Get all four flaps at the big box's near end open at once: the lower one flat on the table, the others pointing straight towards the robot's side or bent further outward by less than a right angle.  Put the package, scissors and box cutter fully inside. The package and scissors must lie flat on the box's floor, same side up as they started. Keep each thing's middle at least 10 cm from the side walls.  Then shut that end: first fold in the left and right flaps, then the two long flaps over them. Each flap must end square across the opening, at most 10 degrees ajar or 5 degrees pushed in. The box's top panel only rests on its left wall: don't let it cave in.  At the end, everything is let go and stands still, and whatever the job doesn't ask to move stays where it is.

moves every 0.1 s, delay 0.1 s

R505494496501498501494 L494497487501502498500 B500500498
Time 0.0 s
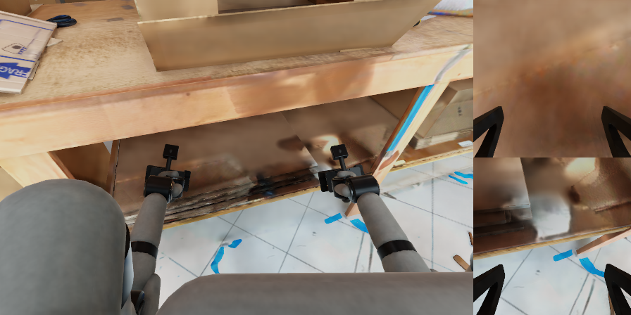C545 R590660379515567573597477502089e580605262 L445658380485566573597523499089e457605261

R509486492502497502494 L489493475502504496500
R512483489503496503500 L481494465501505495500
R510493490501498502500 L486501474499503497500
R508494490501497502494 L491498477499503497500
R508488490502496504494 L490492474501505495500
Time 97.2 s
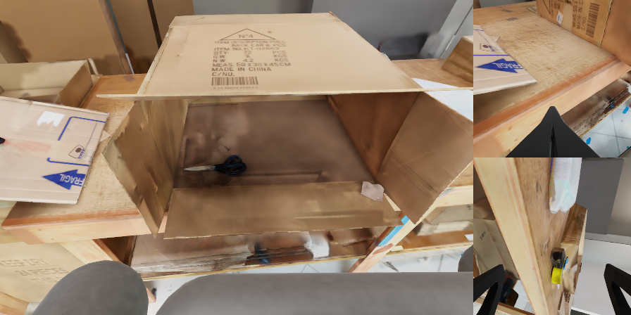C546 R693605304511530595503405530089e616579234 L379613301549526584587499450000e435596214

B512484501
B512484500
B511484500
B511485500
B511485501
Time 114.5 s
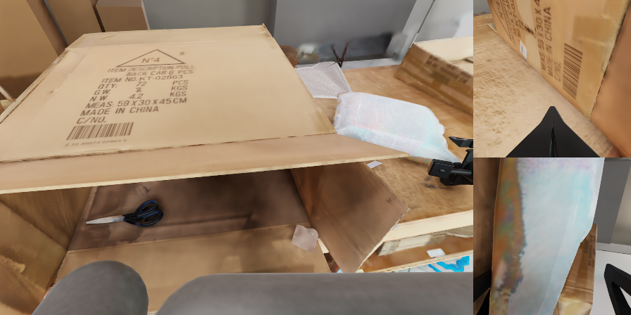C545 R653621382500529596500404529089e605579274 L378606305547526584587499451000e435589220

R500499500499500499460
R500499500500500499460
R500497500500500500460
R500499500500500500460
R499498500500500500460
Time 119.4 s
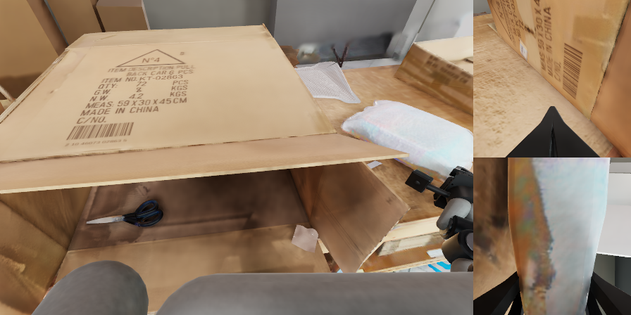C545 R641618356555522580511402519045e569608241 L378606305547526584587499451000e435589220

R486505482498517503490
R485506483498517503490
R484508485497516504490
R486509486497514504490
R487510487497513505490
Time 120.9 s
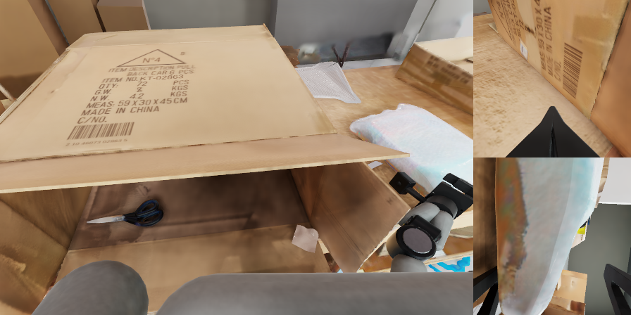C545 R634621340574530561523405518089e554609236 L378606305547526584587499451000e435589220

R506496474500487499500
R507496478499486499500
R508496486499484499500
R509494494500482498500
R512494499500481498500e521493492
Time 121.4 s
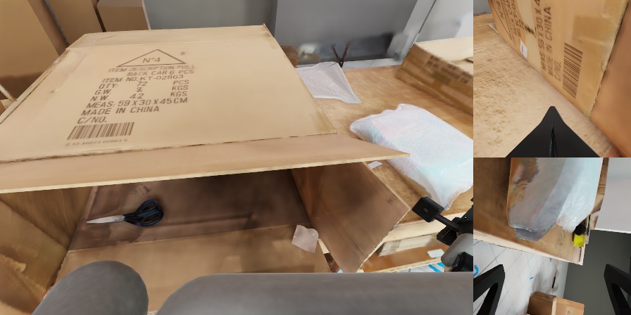C545 R637620331558530576519405523089e560606222 L378606305547526584587499451000e435589220

R513497500500481499500e522494499
R514496501500482500500
R513492505500481499500
R514490505501481499500
R514492504501481499500e537489511
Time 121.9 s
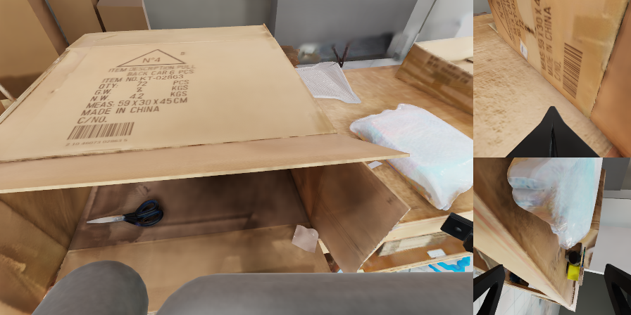C545 R644619331531531590510405529089e574602220 L378606305547526584587499451000e435589220

R514492504500480499500e538488516
R515489505501481499500
R510489504501488498500
R509490504501490498500
R506493503501488500500
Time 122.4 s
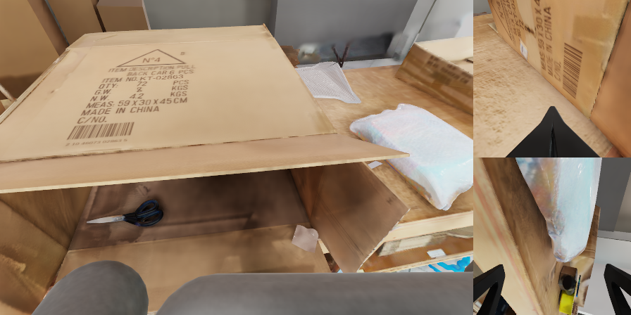C545 R649618332503530595500405530089e592595226 L378606305547526584587499451000e435589220

R511494502501489500500e527485519
R503493505501492499500e515492515
R503495505501493499500
R503499502500491500500
R507498501499490499500
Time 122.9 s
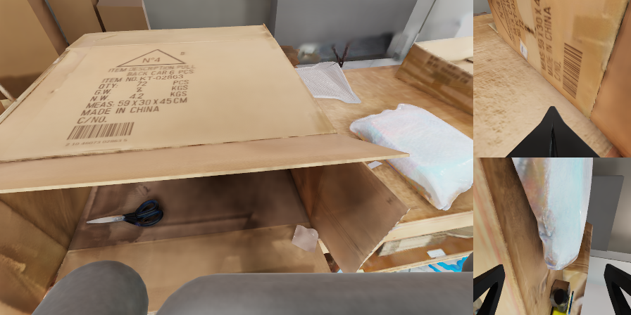C545 R653617332489529595497404529089e601590232 L378606305547526584587499451000e435589220

R506495503499490499500
R504495503500493499500
R501496502500497499500
R499498501
hold
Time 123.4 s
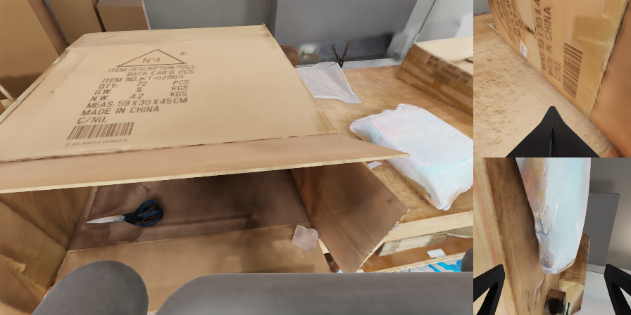C545 R655615333481529594494404528089e607585238 L378606305547526584587499451000e435589220

hold
R499503511
R500506523
R502506529
R506499531
R505500530
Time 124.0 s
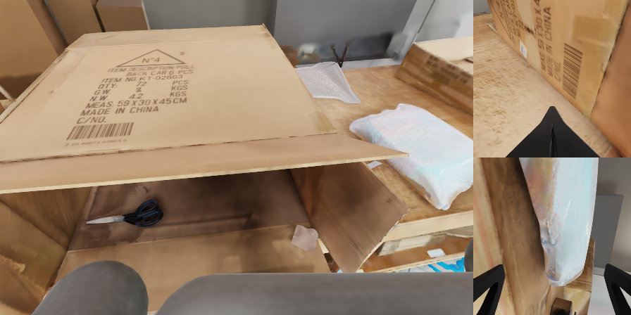C545 R654619342480530593494405529089e609583245 L378606305547526584587499451000e435589220

R504502529
R503499526
R502495524
R501495522e499496523
R499497520e497497522
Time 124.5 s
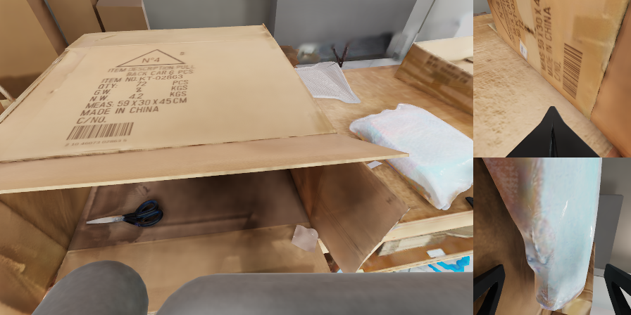C545 R655621354480531593493405530089e611580256 L378606305547526584587499451000e435589220

R498496513
R498497511
R499501511
R498501512
R501496508
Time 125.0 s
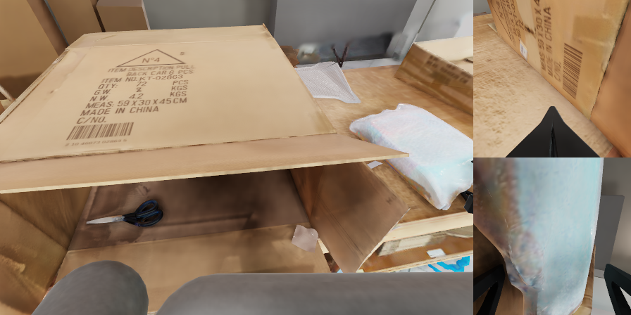C545 R653621360480530593494405529089e611579263 L378606305547526584587499451000e435589220

R501496507
R500499507
R500500508
R500499508e497496514
R501498508e497496514
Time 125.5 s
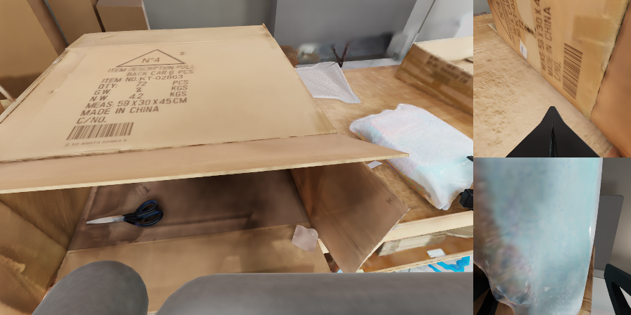C545 R653621363480531593493405530089e610578266 L378606305547526584587499451000e435589220

R500497506
R500496503
R500497501
hold
hold
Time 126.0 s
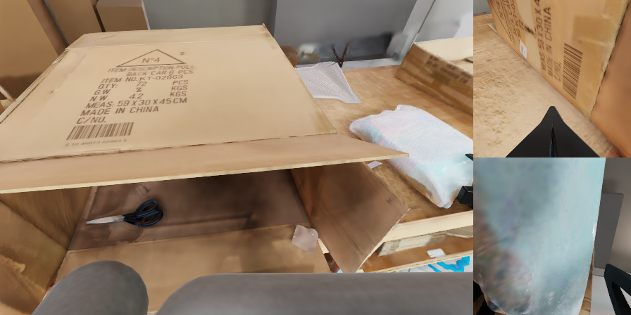C545 R653621365481529594494404529089e610577268 L378606305547526584587499451000e435589220

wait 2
R500499500500499500460
R500499500500499500460
R500494502501500500460
R501491503502500499460
R501494502502500500460
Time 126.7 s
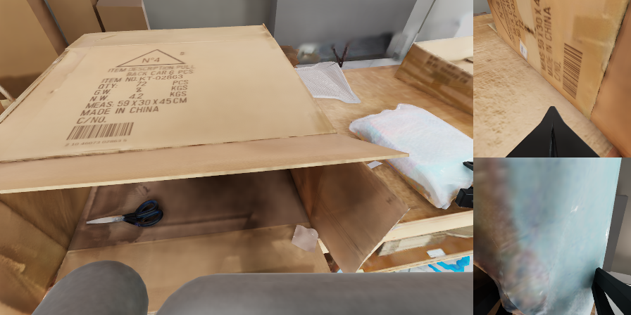C545 R652623364480532593493405531062e610577269 L378606305547526584587499451000e435589220

R501496501502501500460
R502495502
R501495501
R501497501
R501497501
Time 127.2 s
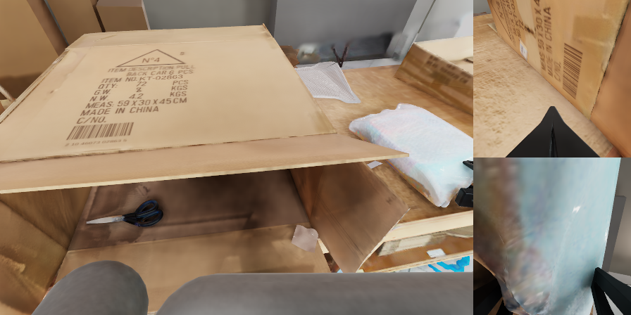C545 R652622364480531593493405530062e610577269 L378606305547526584587499451000e435589220

R501497501
R501497501
R501497500
R501497500
R501498500
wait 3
R500487498503500501490
R499475496507501502490
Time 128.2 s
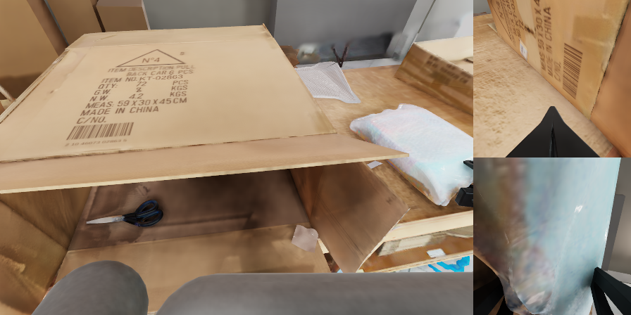C545 R653621364481529594493404529061e609579267 L378606305547526584587499451000e435589220

R499469495509502502490
R496474493508501502460
R497477490507503502460
R500476488507505502460
R505475484507508502490
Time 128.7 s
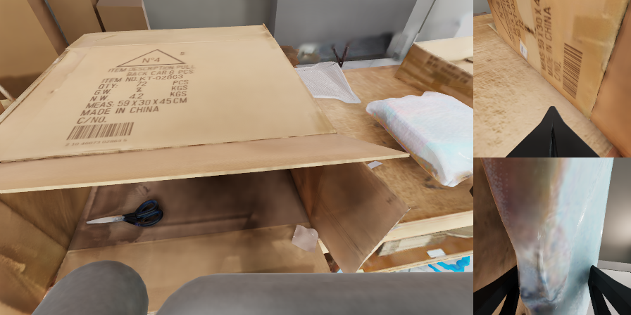C545 R654605361486514598497401514058e604586258 L378606305547526584587499451000e435589220

R510477482506510501490
R515476477506514501490
R516477475505516501490
R517476472505517501490
R517479472505517500490
